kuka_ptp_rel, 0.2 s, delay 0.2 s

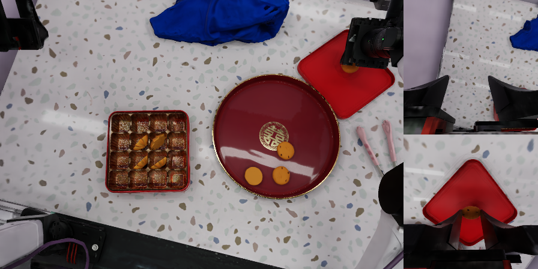R joints 3 140 124 -46 0 -3, 558 -269 46, 47 4 -88, 11 -99 2, 42. L joints 18 83 78 -41 4 4, 371 416 219, 68 15 -71, 22 -98 0, 89. Camera 145 19 735, 21 4 -98, 22 -97 1

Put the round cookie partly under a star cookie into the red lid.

R: PTP_REL {A1 -0.13, A2 0.71, A3 0.24, A4 0.41, A5 -0.14, A6 0.01}
R: GRIP(30.8)
